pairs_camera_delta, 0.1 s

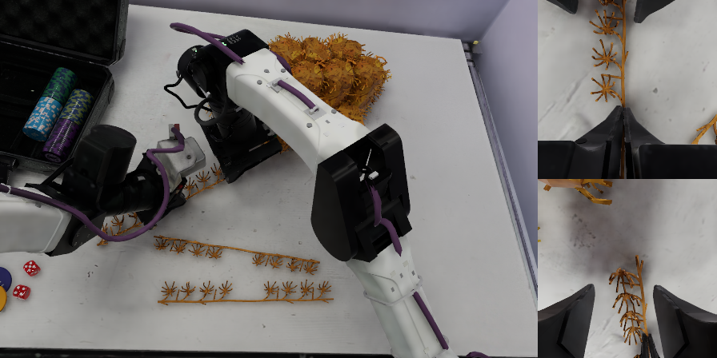R -70 -28 791, 10 40 91, 44 80 -40, 55. L -146 31 757, 61 -9 79, 56 76 -34, 3. Camera 717, 13 -47 -87

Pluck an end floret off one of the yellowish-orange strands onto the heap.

R: position x=+12 y=-9 z=+0 rotation rx=+1.6 ry=+1.3 rz=-1.0 grip=+1 | L: grip=-3
